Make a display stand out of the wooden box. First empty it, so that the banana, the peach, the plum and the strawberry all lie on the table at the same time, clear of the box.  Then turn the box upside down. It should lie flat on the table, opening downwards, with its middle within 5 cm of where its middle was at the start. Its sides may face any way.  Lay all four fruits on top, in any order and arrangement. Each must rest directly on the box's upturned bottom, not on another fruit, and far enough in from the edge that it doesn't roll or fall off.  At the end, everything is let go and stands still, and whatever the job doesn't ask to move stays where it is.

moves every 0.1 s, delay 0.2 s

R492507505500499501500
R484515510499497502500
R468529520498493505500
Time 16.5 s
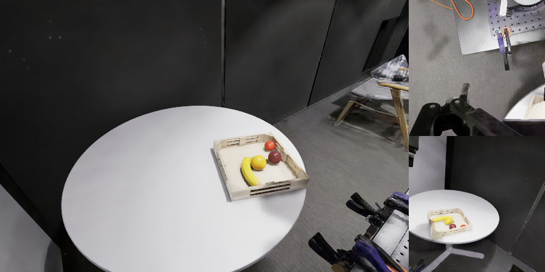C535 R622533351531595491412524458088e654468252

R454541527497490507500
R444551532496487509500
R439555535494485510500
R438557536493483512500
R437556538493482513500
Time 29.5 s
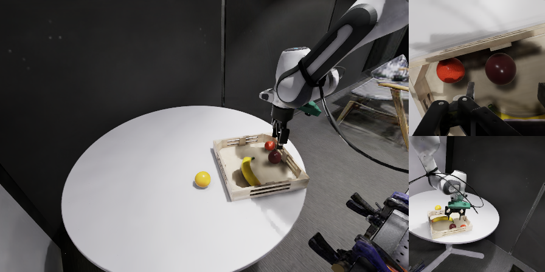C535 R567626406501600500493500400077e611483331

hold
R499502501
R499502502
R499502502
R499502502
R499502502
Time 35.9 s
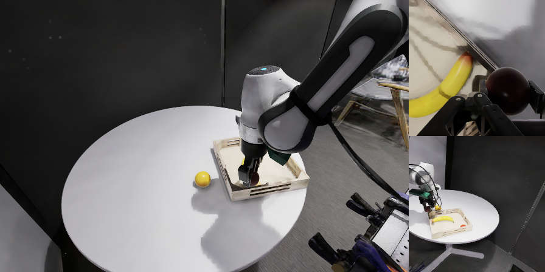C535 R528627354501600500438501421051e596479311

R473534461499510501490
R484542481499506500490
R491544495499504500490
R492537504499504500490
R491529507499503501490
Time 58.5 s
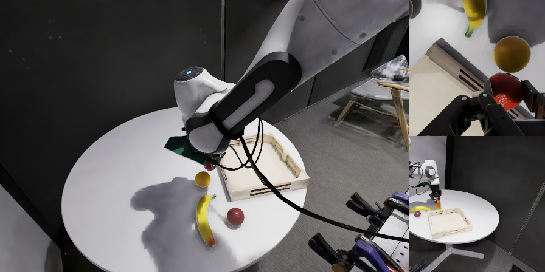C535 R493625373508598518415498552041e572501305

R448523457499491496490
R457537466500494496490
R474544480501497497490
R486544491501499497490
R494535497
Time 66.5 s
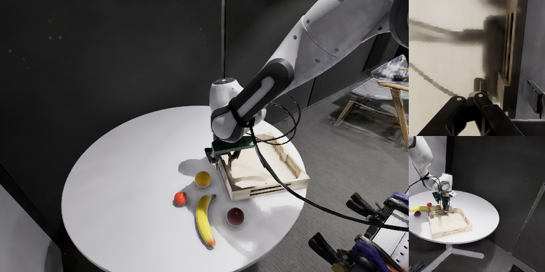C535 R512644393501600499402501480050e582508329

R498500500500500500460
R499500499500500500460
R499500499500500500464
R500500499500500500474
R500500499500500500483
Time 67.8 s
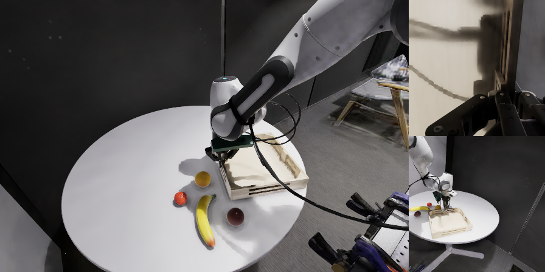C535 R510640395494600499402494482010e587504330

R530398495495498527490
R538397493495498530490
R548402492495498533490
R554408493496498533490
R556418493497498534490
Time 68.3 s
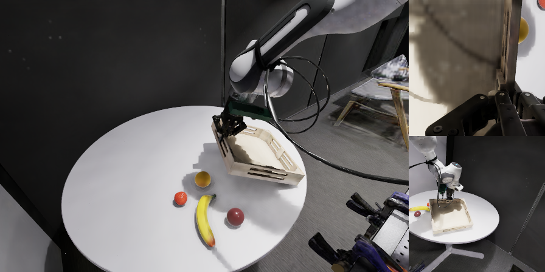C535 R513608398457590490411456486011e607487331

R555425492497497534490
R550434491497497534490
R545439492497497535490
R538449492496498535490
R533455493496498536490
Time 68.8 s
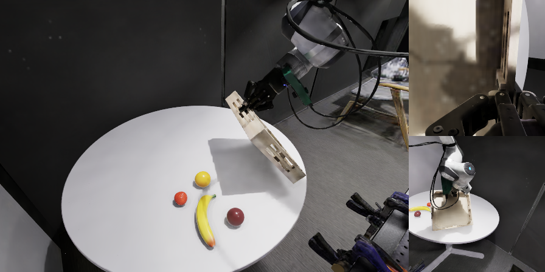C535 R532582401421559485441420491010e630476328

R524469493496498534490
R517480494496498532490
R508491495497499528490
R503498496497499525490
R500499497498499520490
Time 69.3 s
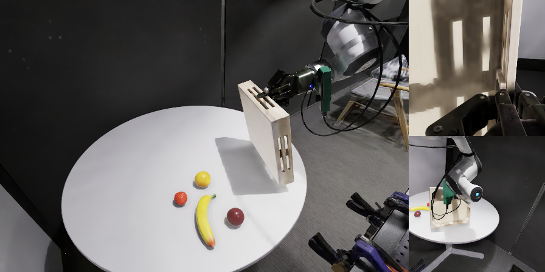C535 R542574400405527482474404496010e641477330

R498496499498499517490
R498490502499499512490
R499486503500499509490
R499483502501499506490
R500482501501499505490
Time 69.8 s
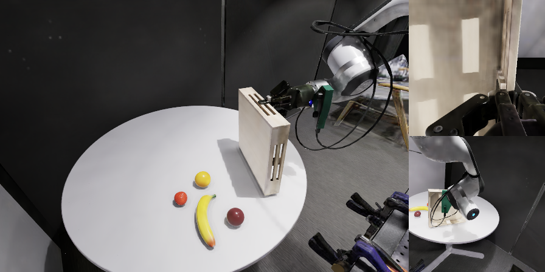C535 R542579399402509482491400500010e646485339

R500482500501499504490
R500483499500499504490
R501486498500499503490
R502491498
R502495498
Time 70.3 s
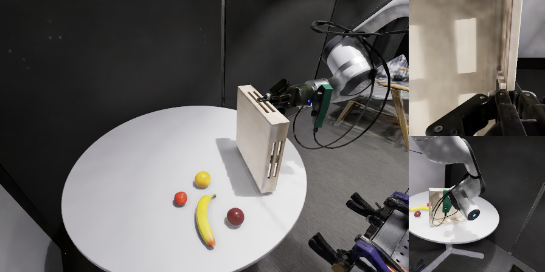C535 R542576400402504481496400499010e646486340

R502497498
R501499498
R501500498
R501501497
R501502497
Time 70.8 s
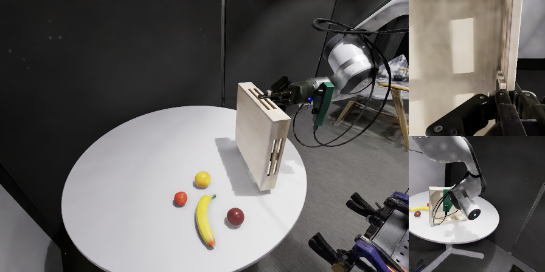C535 R542574400402504481497400498010e646485339

R500502497
R500501498
hold
hold
hold
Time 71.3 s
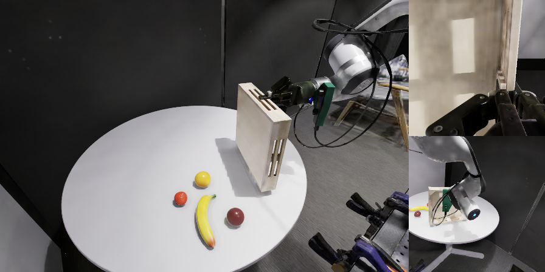C535 R542574399402504481496400499010e646485339

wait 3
R500508501
R500514501
R499518500
R498520501
R496520501
R496519502
R496515503
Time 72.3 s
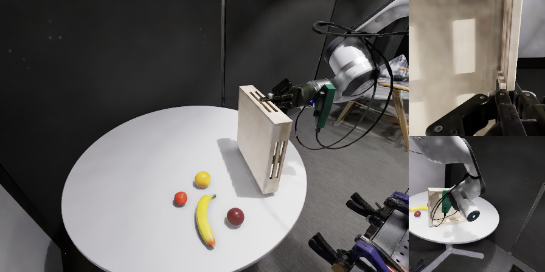C535 R543577399402504481495400501010e646485339

R496512503
R496510504503499501490
R496509504503499501490
R496509504503499500540
R496508504503499500540
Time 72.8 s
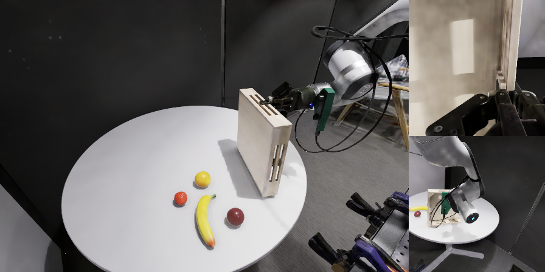C535 R543579398402504481496400501010e646486341

R496508505503499494540
R498508504504499488540
R501508503505500476540
R504507498506499465540
R507504496508499455539
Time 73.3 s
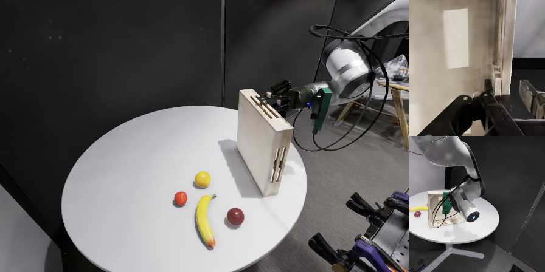C535 R542580401402509482491400498048e644484338

R509502493509499449530
R511502491510501447521
R514503490510502446512
R517506492510503447500
R519507495511503449500
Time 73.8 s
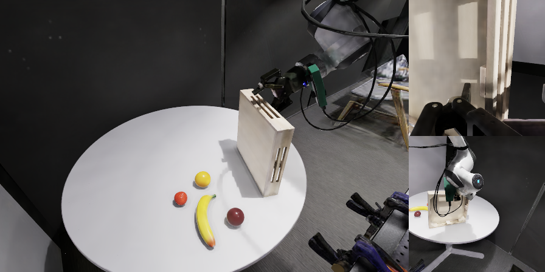C535 R539580401423561482440421487088e633474325

R519512499511504451500
R517515503512504453500
R514516507511504459500
R510516508509503465500
R508516509506503474500
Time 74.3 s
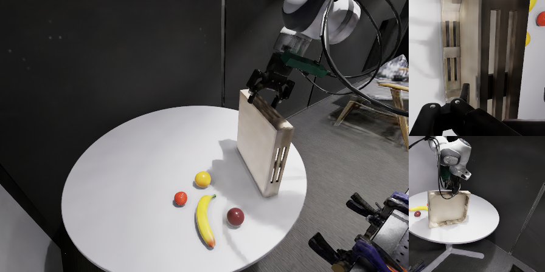C535 R543583398470595492407469480088e624469315

R507517511504502481500
R506514511503502488500
R506510510501501493500
R505506508501501496500
R505504507501501497500
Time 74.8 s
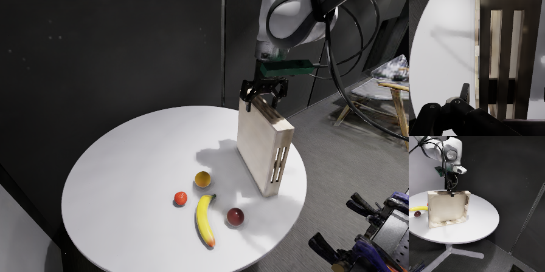C535 R544587398497600499402497480088e619471317

R505503506501501497460
R504503504501500497460
R503504503501500498460
R501503502500500499460
R500502501500500499460
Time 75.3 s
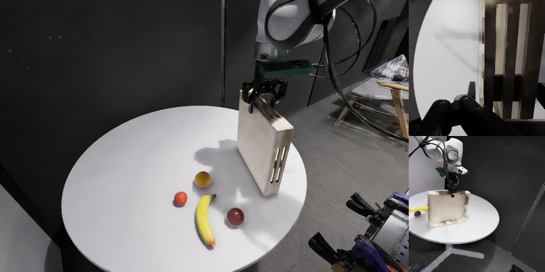C535 R545587400500600499402499480065e618472318

R500501501500500500460
R501501501500500500460
R501500501500500500460
hold
R502492501500500502490
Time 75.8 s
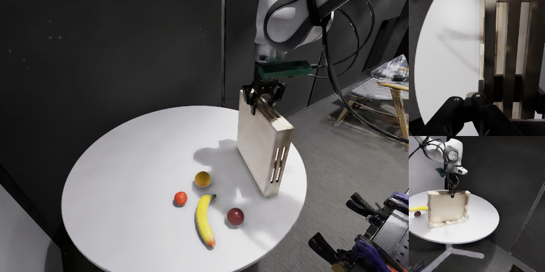C535 R545588400500600499402500481054e618472318

R503483501500500503490
R510479502498500512490
R515476502496500520490
R520481502496500529490
R524490501497500533490
R524502498498500534490
R521511495498500534490
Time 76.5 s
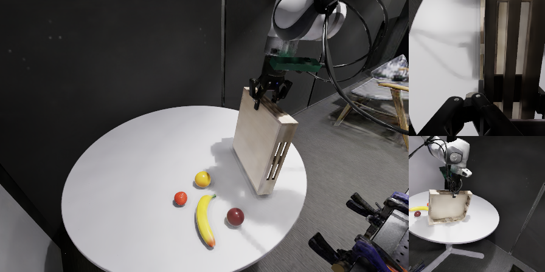C535 R549585403478597492404477483054e623471319

R517519495499500535490
R513524497499501535490
R510531501499502535490
R508536503498502534490
R505538503498501531490
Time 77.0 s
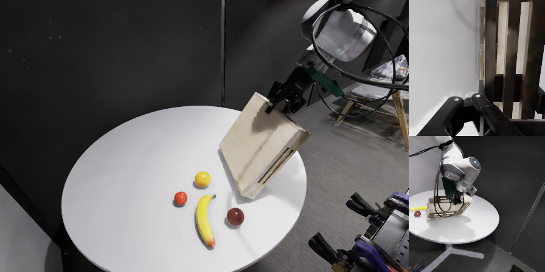C535 R557595402440579485423438486054e631473324

R502537504498501528490
R498531506498502522490
R494527506499502517490
R491521505500502511490
R489516504501502507490
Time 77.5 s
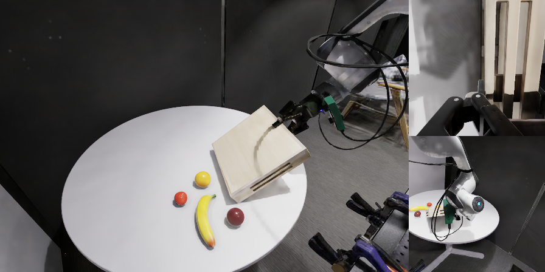C535 R562611402419556482445417490054e639483338

R491515503502502504515
R495517503502502502515
R499525503502502501527
R503531503502502501521
R505535505502502501518
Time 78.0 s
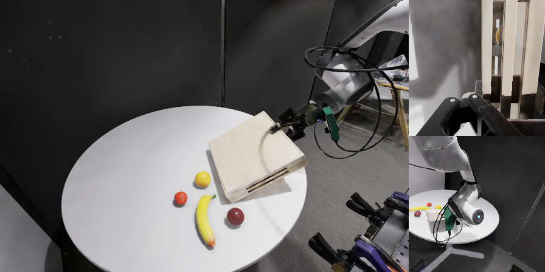C535 R561617402416552481449414491069e642491345

R506538506503502501509
R507536507503502500507
R506534507503502500500
R504526507
R502520507
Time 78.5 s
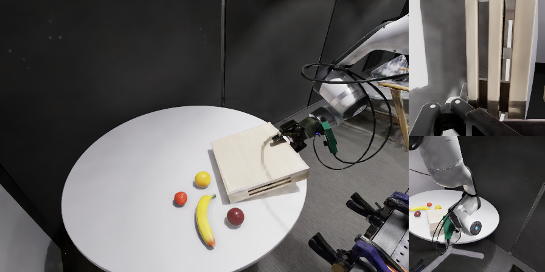C535 R564632402416551481450414491088e643499351

R501514507
R500510506
R502504506503501499500
R504501506503500499500
R509498507503500498500
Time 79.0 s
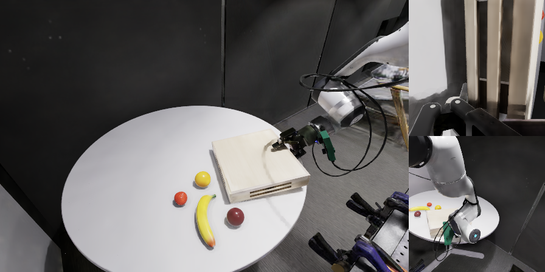C535 R565639402415550482450414492088e644505354

R514496507503500497500
R519495507503500497500
R522494506503500497500
R524492505502500497500
R525489505502500497500
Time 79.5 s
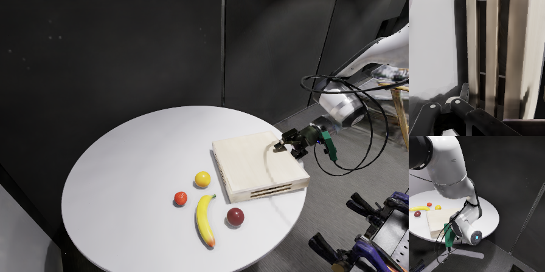C535 R570640404417553483448415491088e645506354

R524489504502501497500
R522488502
R515488499
R509489496
R505490495
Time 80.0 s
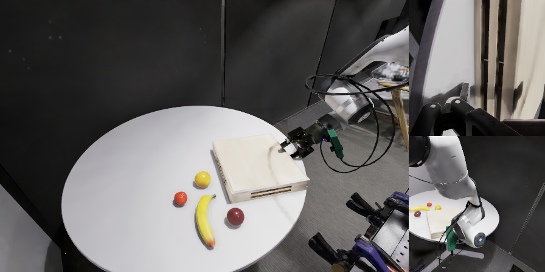C535 R576640407418555484446417489088e646505354

R504490494
R504490494
R504490494
R504491494
R503492495
R502495496
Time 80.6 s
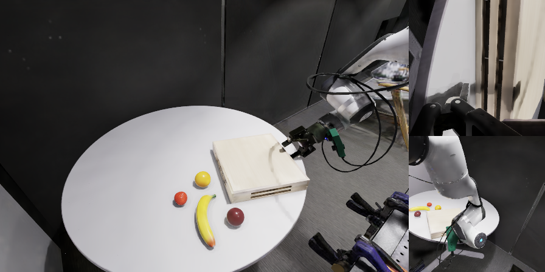C535 R577639407418555484446417489088e646504353

R500497497
hold
R498501500
R499502502
R499502503
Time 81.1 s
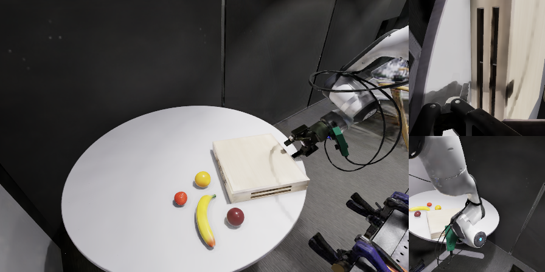C535 R578637405418556484445417489088e647502352

R500502503
R500502503
R500502503
R499502503
R499502502
R499502502
R499502502
R500503503
R500503503
R500503502
R500503501
R500502501
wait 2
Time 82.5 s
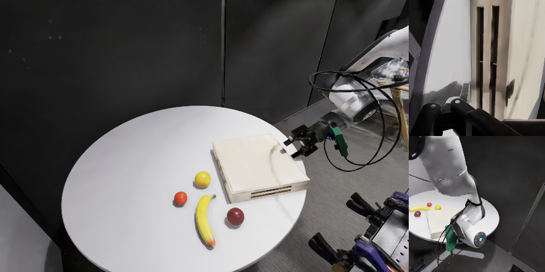C535 R578638406418555484446417489088e647502352

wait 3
R510493501
R521487503
R524464504500499496500
R524441502501500492500
R496430492501499488500
R468428479502499483500
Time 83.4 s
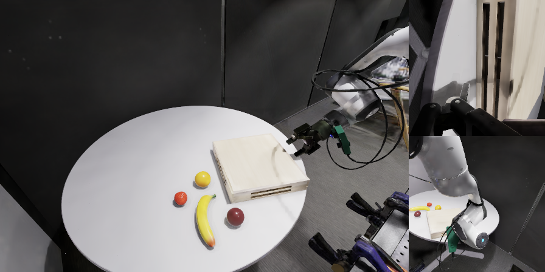C535 R583634410420558486443418488088e646498349

R440448464502499479500
R424469456503499475500
R419486453503499473500
R422495455503500473500
R427498460504501473500
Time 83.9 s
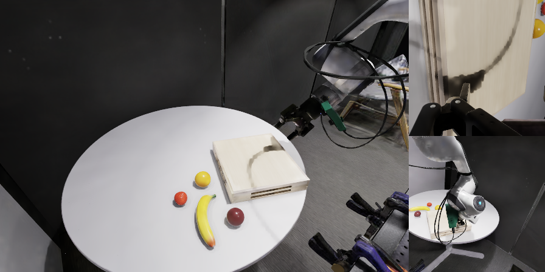C535 R561616404435575487427434484088e632483337

R430498465505502474500
R432498469505502474500
R430497474505502474500
R427497478505503476500
R424499480505503476500
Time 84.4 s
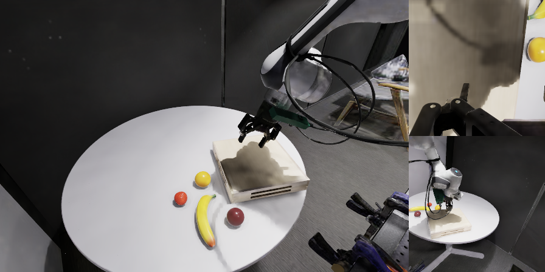C535 R530616389464593491409463480088e610482327

R426506481503503478500
R428512485503503478500
R440522492503502482500
R452531497503502484500
R472535504502502488500
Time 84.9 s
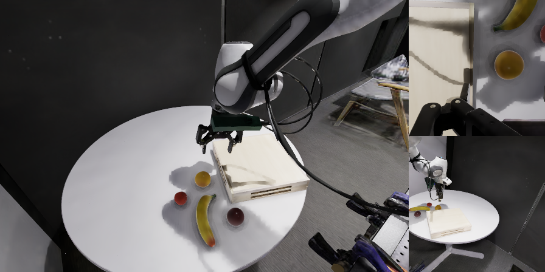C535 R500616377489599498403488479088e590489319

R488534508501502490500
R498522510500502493500
R502510509500501495500
R503500506500501496500
R503496503500501496500
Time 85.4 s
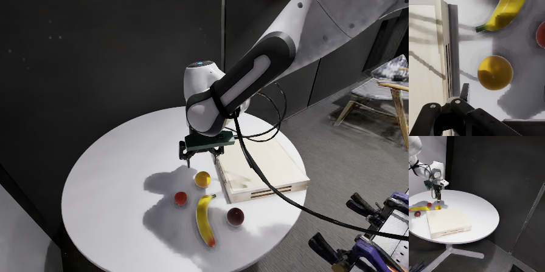C535 R492628377497600499402497480088e579501319

R504495501500501496500
R505497500500501497500
R504498500
R503500499
R502500499
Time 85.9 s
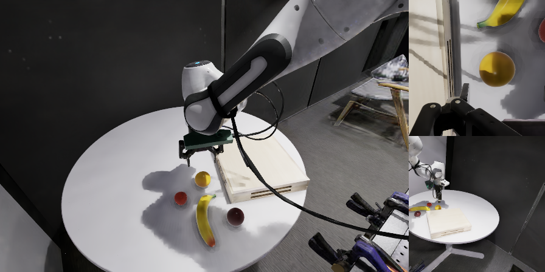C535 R493627378499600500402499481088e578502319

hold
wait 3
R500509500
R500519500
R499534500
R497545501
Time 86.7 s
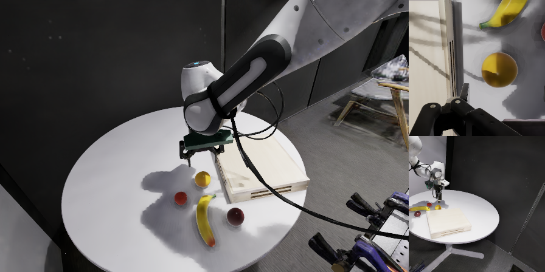C535 R493628378501600500402500481088e577504319

R494545503
R493541504
R491531504
R491523504
R491516504
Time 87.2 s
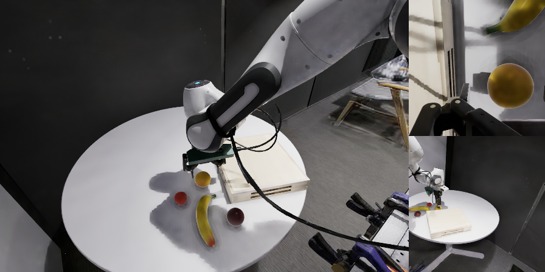C535 R495642377503600499402503481088e575510320

R491512503
R492508503
R493505502
R493504502
R493503502
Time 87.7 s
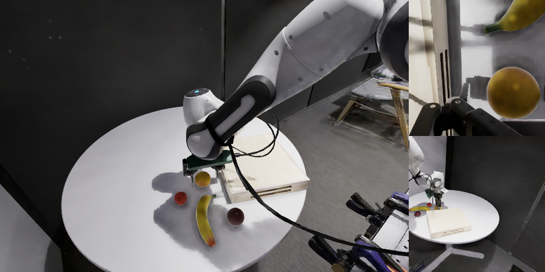C535 R494646378503600500402503480088e573514321

R494503502500500503460
R494503502500500503460
R495503501500500502460
R496503500499500502460
R498501500499500501460
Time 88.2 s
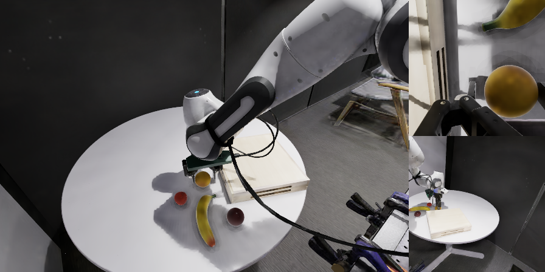C535 R493646378501600500402501480065e573514321

R499501500499500501460
R500502500499500500460
R500502500500500500460
R501502499
R501502499
